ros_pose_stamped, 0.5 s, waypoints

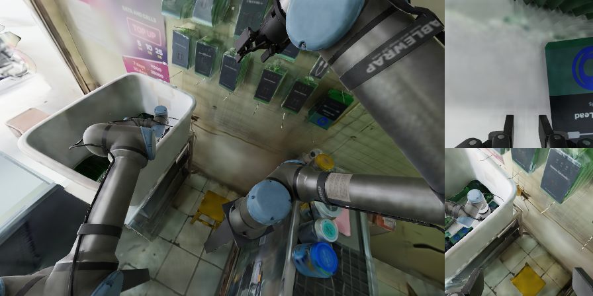R 370 -353 435, 48 3 -88, 2 -100 -2, 88. L 727 -104 -362, -1 0 -100, 69 -72 0, 28. Camera -59 -40 663, 49 -36 -80, -37 -91 19
right_pose: {position: {x: 0.3695, y: -0.3528, z: 0.4353}, orientation: {x: -0.969, y: -0.010, z: -0.247, w: 0.011}}
right_gripper: {position: 0.0876}
left_pose: {position: {x: 0.7267, y: -0.1036, z: -0.3618}, orientation: {x: -0.927, y: -0.375, z: 0.002, w: 0.001}}
left_gripper: {position: 0.0279}

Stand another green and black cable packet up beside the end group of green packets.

right_pose: {position: {x: 0.3695, y: -0.3528, z: 0.4353}, orientation: {x: -0.968, y: -0.010, z: -0.249, w: 0.012}}
left_pose: {position: {x: 0.7297, y: -0.1070, z: -0.3618}, orientation: {x: -0.926, y: -0.378, z: 0.002, w: -0.001}}
left_gripper: {position: 0.0281}
